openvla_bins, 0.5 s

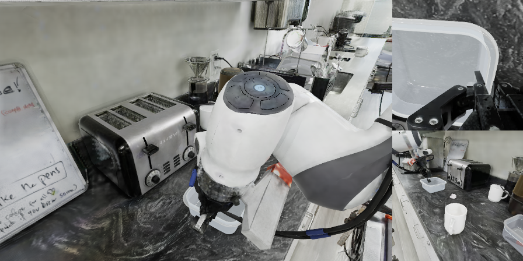R 24 194 462, -11 69 72, -53 57 -63, 12. Camera 447, -3 -86 -52

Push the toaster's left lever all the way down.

128 128 128 128 128 128 107
